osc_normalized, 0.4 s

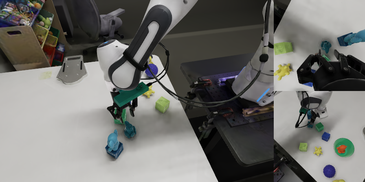R 568 -13 94, -12 29 -95, 91 42 2, 57. Camera 611 400 726, -14 -66 -74, -98 21 0

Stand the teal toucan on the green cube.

[0.000, 0.003, 0.004, 0.005, 0.003, -0.005, -0.30]
